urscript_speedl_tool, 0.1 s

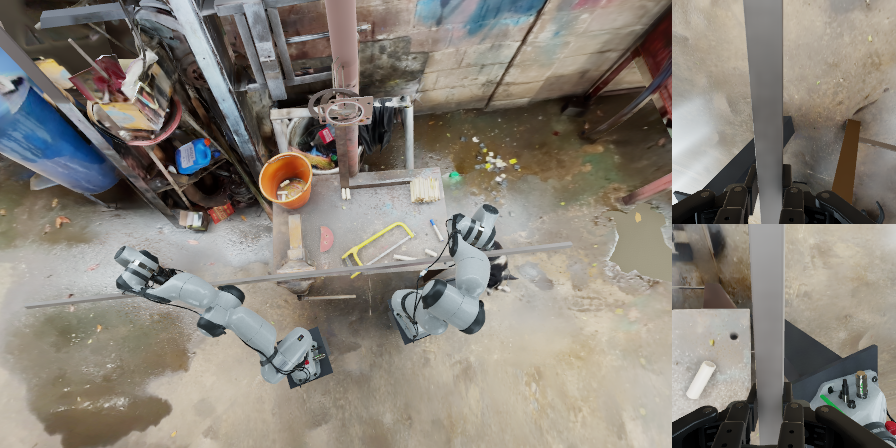R 497 1692 326, -16 91 -39, 11 -38 -92, 22. L -860 1688 186, 35 88 -33, -9 38 92, 23. Camera 1889, -5 96 28, 100 6 0

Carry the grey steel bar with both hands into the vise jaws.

speedl(in_tool([-0.002, -0.019, -0.003, 0.32, -0.01, -0.06]), a=5) # right
rq_move(255) # right
speedl(in_tool([-0.002, 0.020, -0.002, -0.30, 0.01, 0.09]), a=5) # left
rq_move(254) # left
